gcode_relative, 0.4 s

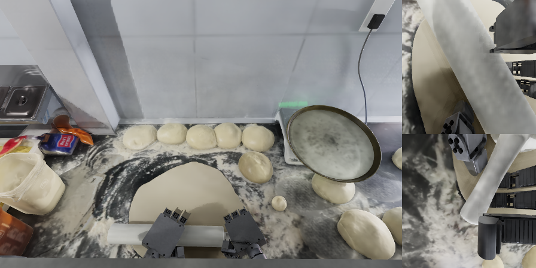R 267 -126 28, -9 -11 -99, -98 21 7, 19, tips -60 -78 126, -64 -104 128, -38 -116 123, -6 -90 64. L 277 103 33, -1 0 -100, 100 0 -1, 63, tips -57 71 136, -70 147 128, -37 149 126, -11 105 33. Base. Camera 59 0 806, 69 1 -73, 1 -100 -1

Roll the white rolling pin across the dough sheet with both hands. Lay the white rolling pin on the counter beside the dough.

T1 G91 G1 X22.4 Y1.6 Z-0.5 A-0.1 B-0.1 C0.1 S10.0
T2 G91 G1 X22.6 Y1.5 Z-0.6 A0.0 B0.0 C0.0 S27.0
T2 M100 (index) 0.4 -0.9 -0.2
